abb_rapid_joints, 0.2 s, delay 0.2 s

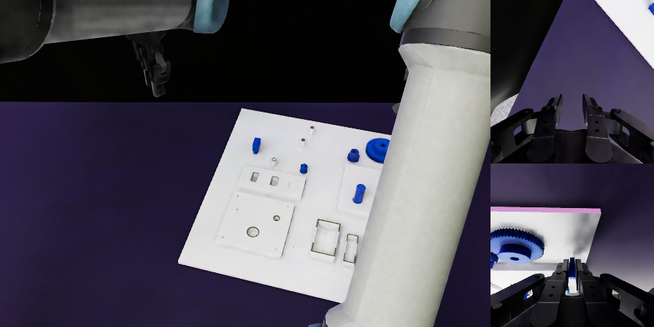R joints -201 -48 78 -76 -95 -4, 528 -331 40, -68 17 -71, -25 -97 0, 8. L joints -201 -67 95 -118 -90 40, 620 158 128, 0 0 -100, -87 -49 0, 26. Camera -115 -3 713, 67 0 -74, -1 -100 0
T_ROB_R: MoveAbsJ [-201.0,-47.6,78.2,-76.0,-94.8,-4.3], vmax, fine, tool0;
T_ROB_R: g_MoveTo 8.4;
T_ROB_L: MoveAbsJ [-201.0,-66.9,95.2,-118.4,-89.8,39.9], vmax, fine, tool0;
T_ROB_L: g_MoveTo 26.0;

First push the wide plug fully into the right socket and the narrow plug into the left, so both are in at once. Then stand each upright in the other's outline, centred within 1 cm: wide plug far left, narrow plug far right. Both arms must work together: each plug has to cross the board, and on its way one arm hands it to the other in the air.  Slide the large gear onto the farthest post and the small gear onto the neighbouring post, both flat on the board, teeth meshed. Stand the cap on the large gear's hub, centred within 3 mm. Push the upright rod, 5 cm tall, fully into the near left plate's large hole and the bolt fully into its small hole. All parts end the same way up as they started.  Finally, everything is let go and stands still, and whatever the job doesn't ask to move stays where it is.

T_ROB_R: MoveAbsJ [-201.1,-47.2,78.7,-76.8,-94.8,-4.4], vmax, fine, tool0;
T_ROB_R: g_MoveTo 0.0;
T_ROB_L: g_MoveTo 26.2;
